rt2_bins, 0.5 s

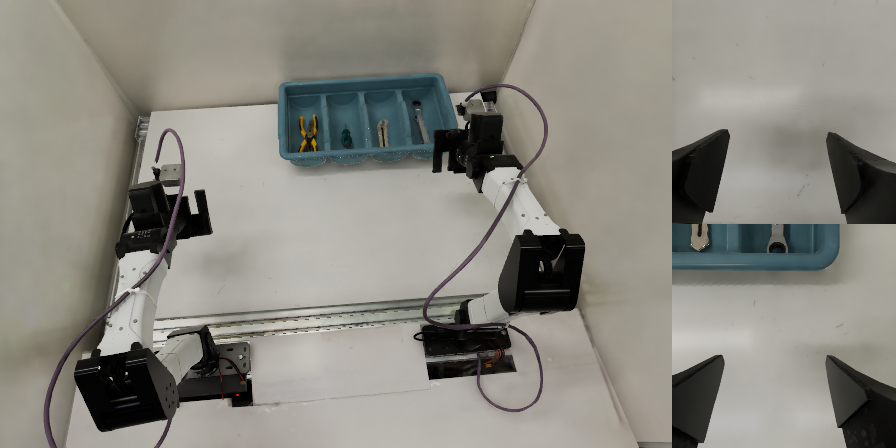R 405 -327 180, 77 -1 -64, -1 -100 0, 84. L 296 327 164, 73 2 -68, 2 -100 0, 84. Camera -179 10 979, 47 -3 -88, -9 -100 -1

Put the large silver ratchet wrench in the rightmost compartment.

0 128 128 127 128 128 128 1 128 128 128 128 128 128 0
